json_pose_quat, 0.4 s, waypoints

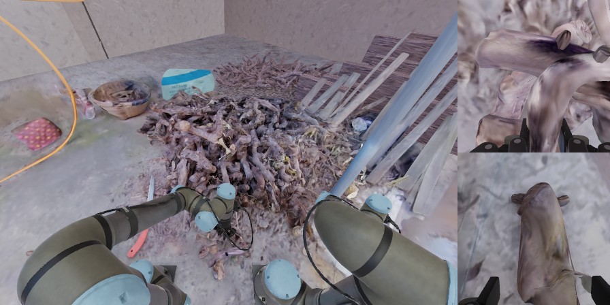R 203 -710 173, -2 -24 -97, -94 -32 10, 87. L 194 -37 173, -22 6 -97, -51 -86 6, 29. Camera -114 -67 1073, 70 0 -71, 0 -100 0
{"right": {"position": [0.203, -0.710, 0.173], "rotation": [0.105, 0.810, -0.574, 0.062], "gripper": 0.087}, "left": {"position": [0.194, -0.037, 0.173], "rotation": [0.002, 0.958, -0.264, -0.113], "gripper": 0.029}}

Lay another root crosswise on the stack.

{"right": {"position": [0.203, -0.711, 0.173]}, "left": {"position": [0.194, -0.037, 0.167], "rotation": [0.003, 0.958, -0.264, -0.114], "gripper": 0.000}}
